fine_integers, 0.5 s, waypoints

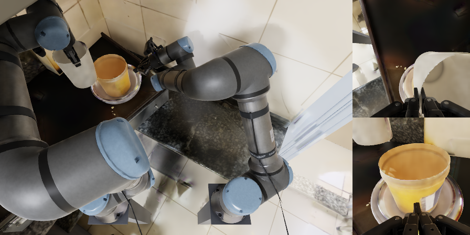R 623 180 333, 0 84 -54, 100 -5 -8, 0. L 464 355 548, 11 8 -99, 81 57 14, 6. Camera -109 -37 1134, 49 1 -87, 0 -100 -1
62331,17991,33253,-16785,-15228,-8398,0,46444,35550,54839,14173,27257,1881,626

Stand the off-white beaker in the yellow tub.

62334,17997,33269,-16790,-15228,-8403,0,53583,29963,55106,14920,26741,1945,0
